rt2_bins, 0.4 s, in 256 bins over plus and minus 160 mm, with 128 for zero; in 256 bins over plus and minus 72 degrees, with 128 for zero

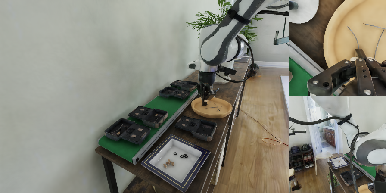R 555 -246 20, 0 0 -100, -73 68 0, 1. Camera 380 463 390, 55 -73 -42, -82 -57 -7

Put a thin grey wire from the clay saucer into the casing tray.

0 126 132 158 128 128 129 255
